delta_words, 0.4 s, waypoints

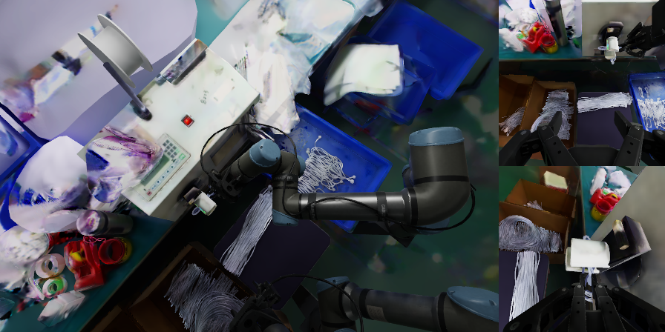R -123 972 129, -58 77 -27, -71 -31 64, 14. L -12 821 -174, -37 87 31, 63 -1 77, 87. Camera 1147, 0 97 23, 100 0 0

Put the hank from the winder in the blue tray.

R right 68 up 8 near 11 tipaway 0 close 14
